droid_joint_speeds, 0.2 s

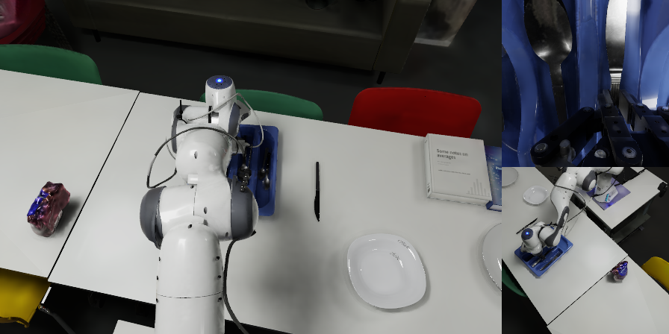R joints 13 61 -2 -66 3 127 4, 743 154 15, 0 0 -100, -14 99 0, 14. Camera 12 -95 1110, 53 12 -84, 22 -98 0

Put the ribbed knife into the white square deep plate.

[0.01, 0.01, -0.01, 0.02, 0.00, -0.01, 0.00, 0.86]
